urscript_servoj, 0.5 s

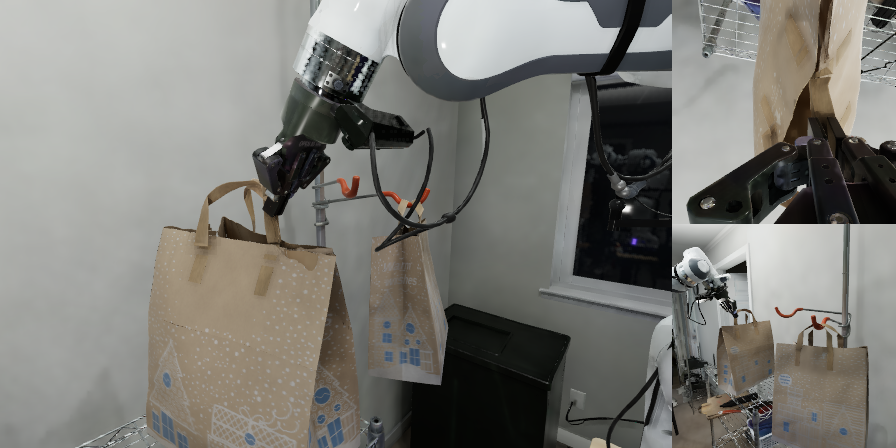R joints 8 -17 32 -105 -9 118 31, 447 371 544, 54 8 -84, -22 97 -5, 8. Camera 62 636 594, 70 -70 -16, -71 -71 -1
servoj([0.1445, -0.3048, 0.5616, -1.8286, -0.1574, 2.0513, 0.5375])
rq_move(232)

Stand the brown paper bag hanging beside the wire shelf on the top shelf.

servoj([0.2780, 0.2509, 0.8225, -1.3033, -0.6464, 1.7138, 1.0614])
rq_move(255)
